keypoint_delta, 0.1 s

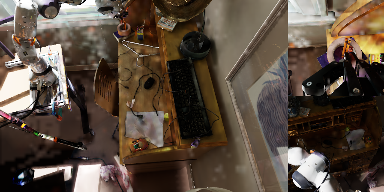R -193 1128 1276, 0 90 45, 100 0 0, 6. Camera 1320, -1 90 44, 100 1 0

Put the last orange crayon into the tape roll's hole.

R493518544515497506503497503
